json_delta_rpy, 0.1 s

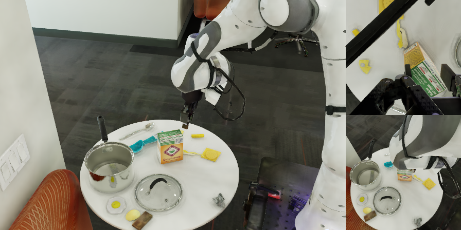R 481 -288 185, 9 1 -100, 3 100 1, 47. Camera 188 701 973, 27 -76 -59, -94 -33 0

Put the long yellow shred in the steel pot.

{"arm": {"position": {"x": -5.6, "y": -6.1, "z": -15.8}, "rotation": {"roll": -0.1, "pitch": -0.3, "yaw": 1.3}}}
